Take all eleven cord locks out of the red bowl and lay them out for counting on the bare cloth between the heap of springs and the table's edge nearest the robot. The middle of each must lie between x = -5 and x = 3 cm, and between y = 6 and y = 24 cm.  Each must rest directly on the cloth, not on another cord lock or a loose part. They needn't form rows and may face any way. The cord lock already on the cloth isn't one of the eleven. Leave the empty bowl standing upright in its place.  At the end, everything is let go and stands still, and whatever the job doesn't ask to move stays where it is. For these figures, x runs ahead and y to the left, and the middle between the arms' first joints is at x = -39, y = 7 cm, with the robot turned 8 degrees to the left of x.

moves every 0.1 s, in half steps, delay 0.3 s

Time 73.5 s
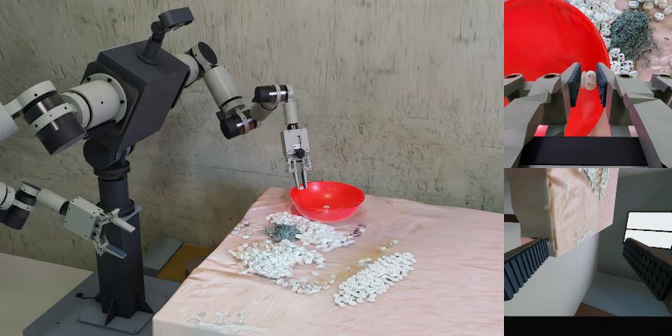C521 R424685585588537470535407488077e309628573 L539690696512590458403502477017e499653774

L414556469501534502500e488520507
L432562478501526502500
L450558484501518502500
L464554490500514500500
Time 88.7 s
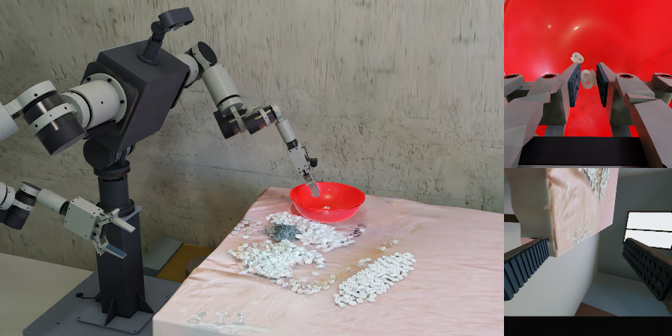C521 R424685585588537470535407488077e309628573 L555698707544590494487500401018e498649767

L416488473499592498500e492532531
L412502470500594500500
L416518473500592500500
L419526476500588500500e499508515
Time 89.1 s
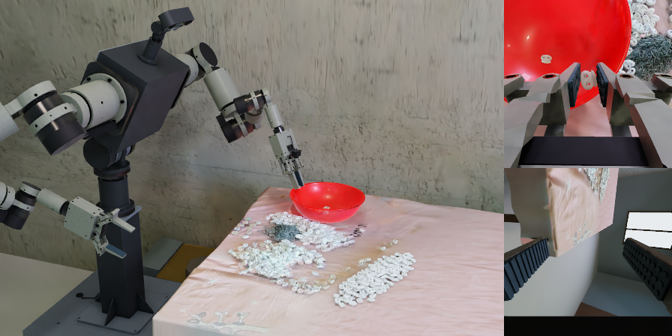C521 R424685585588537470535407488077e309628573 L538691701531589468428500430018e499655777

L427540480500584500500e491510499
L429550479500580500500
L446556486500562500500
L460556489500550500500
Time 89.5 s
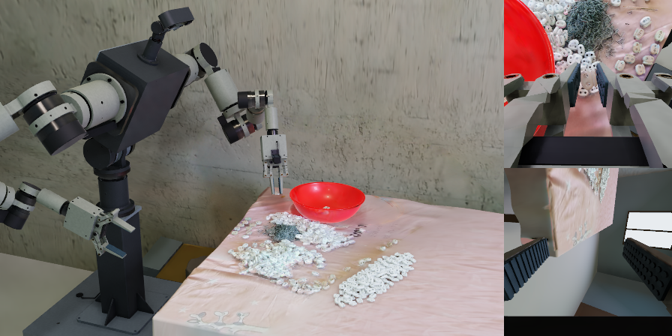C521 R424685585588537470535407488077e309628573 L522694696507590456401500485018e500657782

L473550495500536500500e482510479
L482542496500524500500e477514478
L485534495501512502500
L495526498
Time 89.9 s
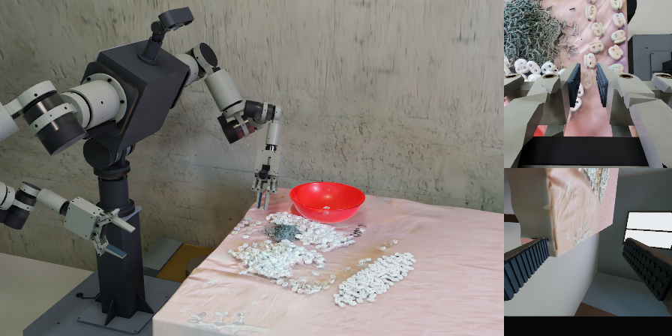C521 R424685585588537470535407488077e309628573 L509706692484589458406500535018e500657782

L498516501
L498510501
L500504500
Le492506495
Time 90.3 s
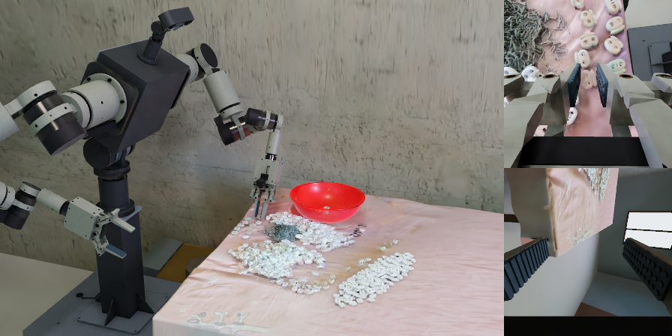C521 R424685585588537470535407488077e309628573 L507714691480589460411500545018e497659779

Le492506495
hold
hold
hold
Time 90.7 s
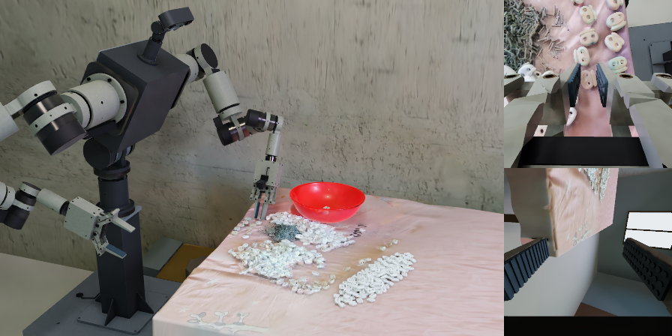C521 R424685585588537470535407488077e309628573 L507715692480590460411500545018e496660779

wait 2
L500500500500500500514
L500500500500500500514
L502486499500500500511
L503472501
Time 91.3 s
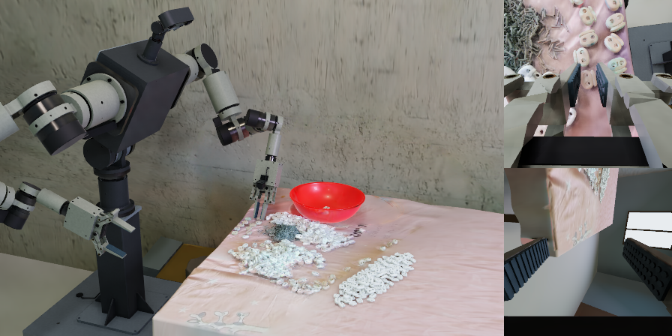C521 R424685585588537470535407488077e309628573 L507715691480590460411500545018e496660779

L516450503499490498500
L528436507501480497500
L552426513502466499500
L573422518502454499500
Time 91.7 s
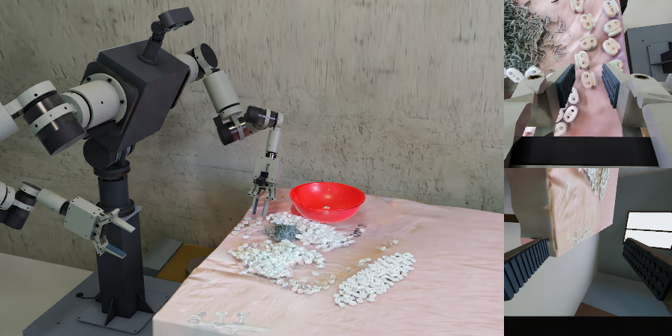C521 R424685585588537470535407488077e309628573 L507712692479590460411500546031e496659778

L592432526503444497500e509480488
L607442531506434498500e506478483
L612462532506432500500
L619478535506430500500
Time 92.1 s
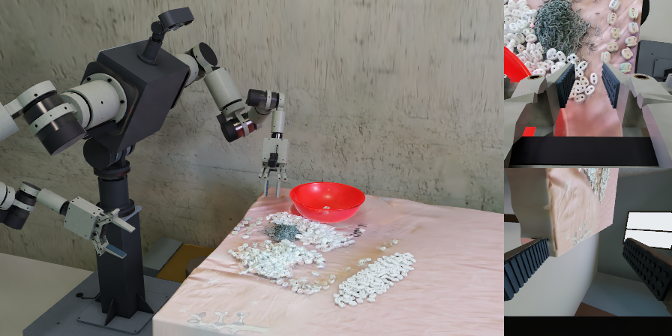C521 R424685585588537470535407488077e309628573 L520695696494591458401500516031e500654778

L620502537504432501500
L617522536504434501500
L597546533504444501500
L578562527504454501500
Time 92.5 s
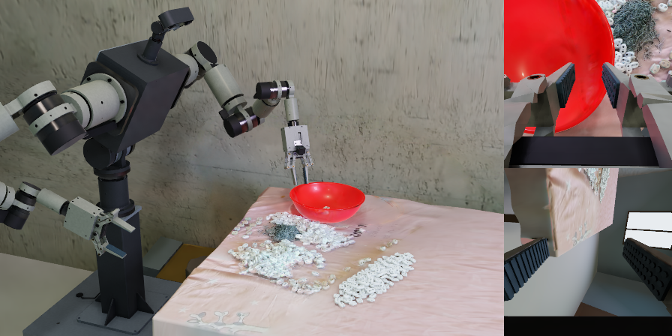C521 R424685585588537470535407488077e309628573 L542688702512592464405501470031e502650775

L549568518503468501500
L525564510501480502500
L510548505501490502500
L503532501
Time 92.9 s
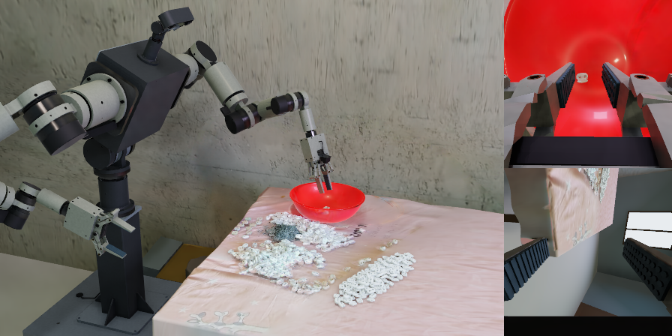C521 R424685585588537470535407488077e309628573 L565699709526593476427503431031e503646773

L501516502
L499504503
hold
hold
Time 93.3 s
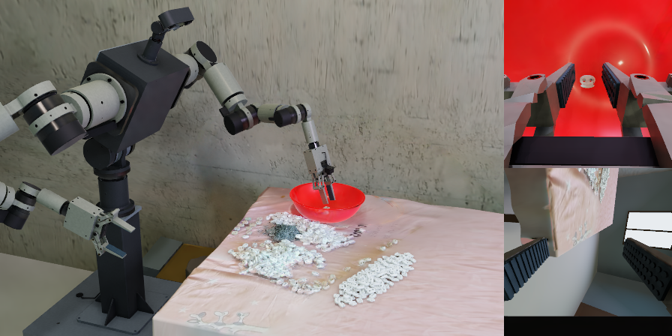C521 R424685585588537470535407488077e309628573 L568708710527594478432502427031e502647773

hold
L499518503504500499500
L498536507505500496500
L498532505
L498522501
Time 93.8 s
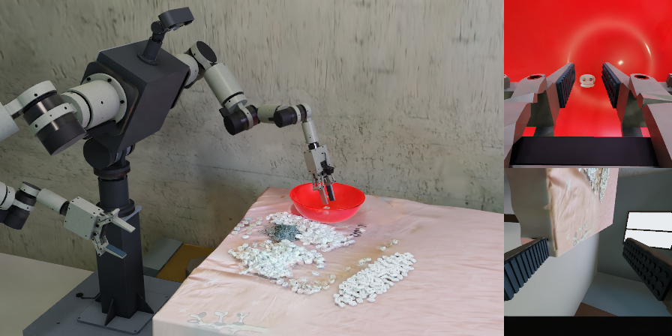C521 R424685585588537470535407488077e309628573 L568708710527594478432502427031e502648773

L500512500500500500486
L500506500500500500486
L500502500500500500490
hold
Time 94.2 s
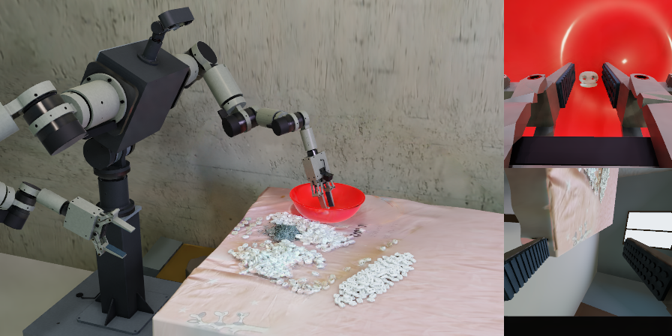C521 R424685585588537470535407488077e309628573 L567715711529594480432505427029e501650774

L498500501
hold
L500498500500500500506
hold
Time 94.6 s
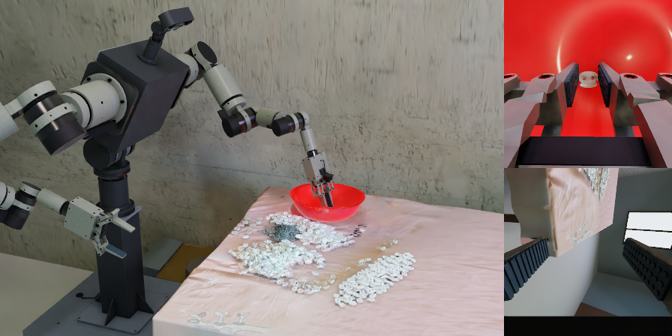C521 R424685585588537470535407488077e309628573 L567715711529593480432505427022e501650774

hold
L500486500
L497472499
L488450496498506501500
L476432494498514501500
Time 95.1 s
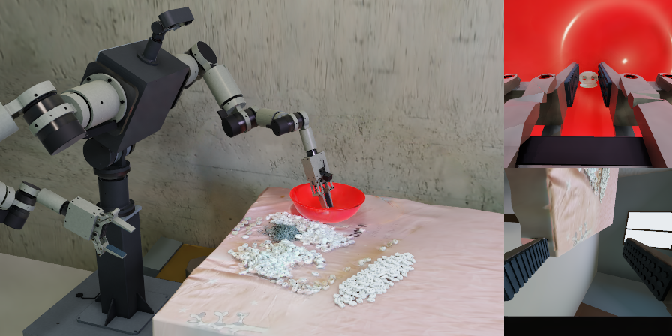C521 R424685585588537470535407488077e309628573 L567714711529594480432505427022e501650774

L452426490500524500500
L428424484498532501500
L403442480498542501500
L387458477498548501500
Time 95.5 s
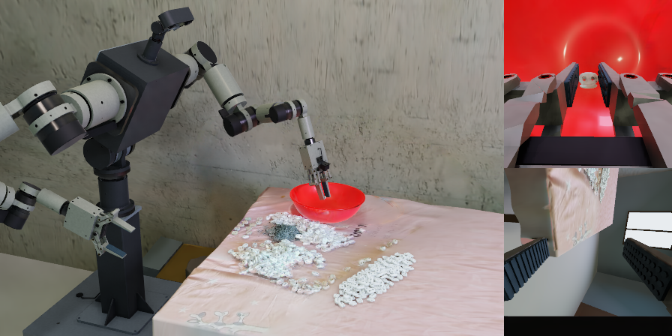C521 R424685585588537470535407488077e309628573 L562702710527594477426504433021e501650774

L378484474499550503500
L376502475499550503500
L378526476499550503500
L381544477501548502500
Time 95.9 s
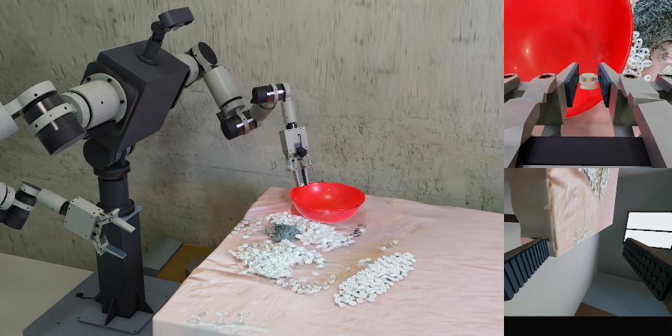C521 R424685585588537470535407488077e309628573 L541691706517594469408503460021e499653775

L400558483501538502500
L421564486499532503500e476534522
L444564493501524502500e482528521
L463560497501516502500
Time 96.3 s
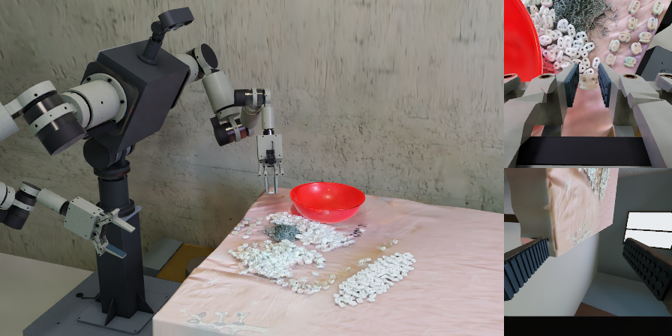C521 R424685585588537470535407488077e309628573 L518696702505594466400502492021e493660775

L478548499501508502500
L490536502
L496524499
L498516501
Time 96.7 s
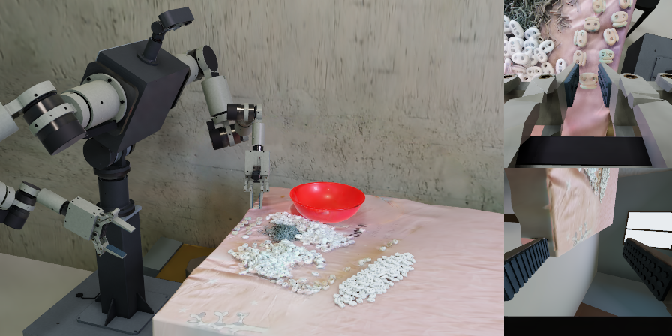C521 R424685585588537470535407488077e309628573 L504710699497594465401500511021e488667779

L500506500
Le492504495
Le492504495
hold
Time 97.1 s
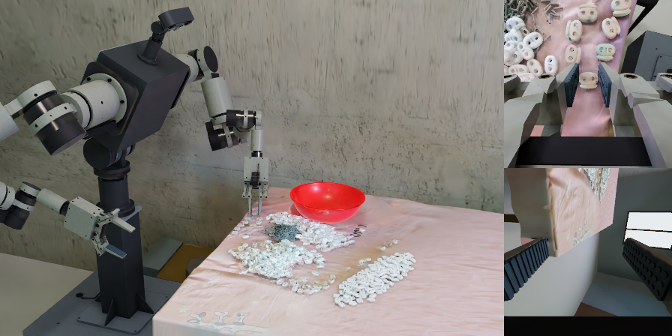C521 R424685585588537470535407488077e309628573 L503715699496594465401500511021e487669781

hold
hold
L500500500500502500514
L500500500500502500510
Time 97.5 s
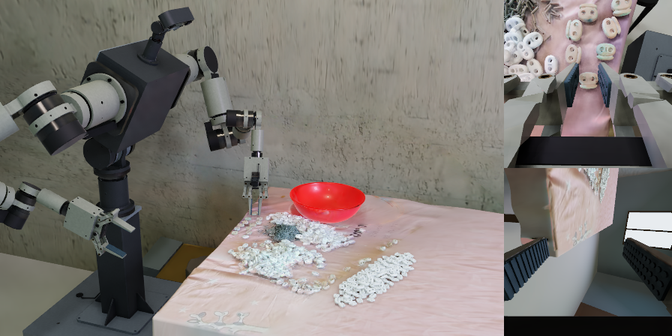C521 R424685585588537470535407488077e309628573 L503715699496594465401500511021e486669780

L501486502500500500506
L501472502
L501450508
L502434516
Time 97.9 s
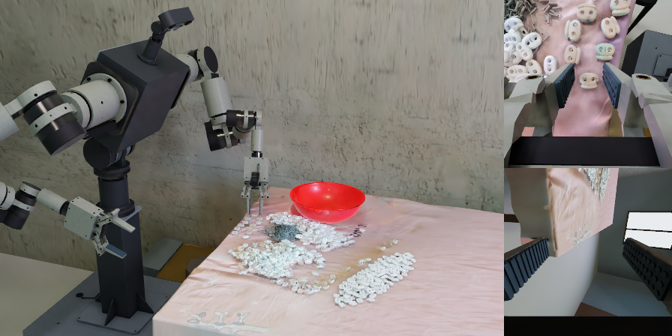C521 R424685585588537470535407488077e309628573 L503714699496594465401500512032e486669780

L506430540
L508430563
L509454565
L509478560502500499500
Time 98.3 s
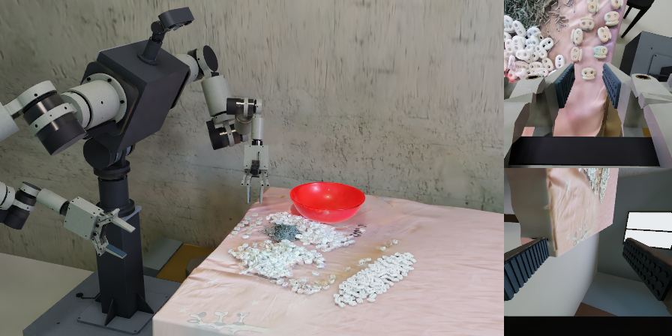C521 R424685585588537470535407488077e309628573 L504703703496594466401500512032e489666779

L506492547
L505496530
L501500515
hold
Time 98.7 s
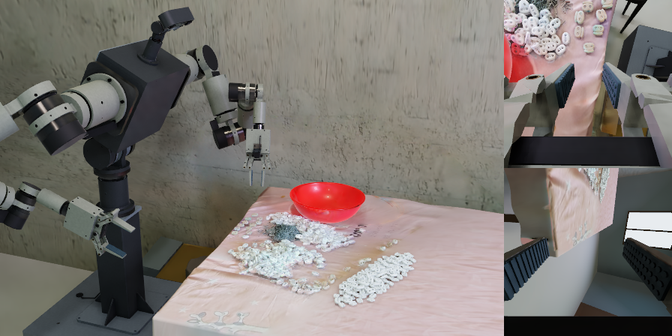C521 R424685585588537470535407488077e309628573 L505695716496594466401500512032e492666783

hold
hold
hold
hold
